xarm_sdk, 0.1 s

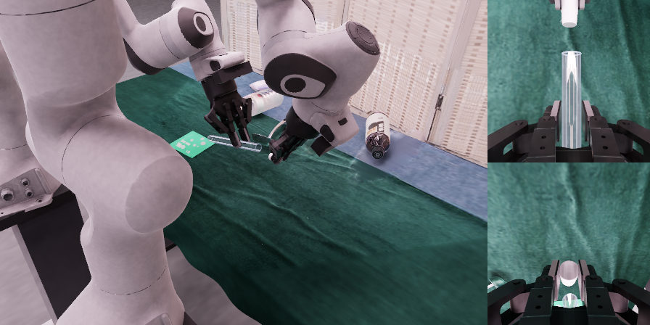R 401 -185 143, 0 46 -89, -100 0 0, 17. L 400 -53 126, 0 -54 -84, -100 0 0, 19. Camera -159 -675 639, 55 60 -57, 74 -68 0
right.set_servo_cartesian([400.8, -184.6, 142.6, -179.9, 27.7, -89.8])
right.set_gripper_position(174)
left.set_servo_cartesian([400.0, -52.6, 125.5, 179.8, -32.6, -90.1])
left.set_gripper_position(190)

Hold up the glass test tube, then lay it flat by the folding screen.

right.set_servo_cartesian([399.6, -172.1, 143.5, -179.8, 27.4, -89.9])
right.set_gripper_position(0)
left.set_servo_cartesian([399.7, -52.4, 125.3, 179.8, -32.5, -90.1])
left.set_gripper_position(0)
